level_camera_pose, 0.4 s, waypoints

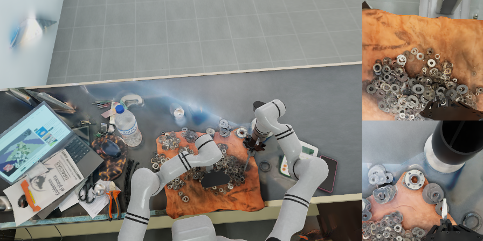R 275 1066 429, 0 100 0, 91 0 -41, 6. L 77 1092 349, 5 99 11, -98 7 -17, 17. Camera 1128, -2 88 47, 100 2 0
R569766357500600500591500459006 L519773337505599511402507483017

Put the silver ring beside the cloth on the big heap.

R563766357500600500594500466000 L520775337505599511401507486032
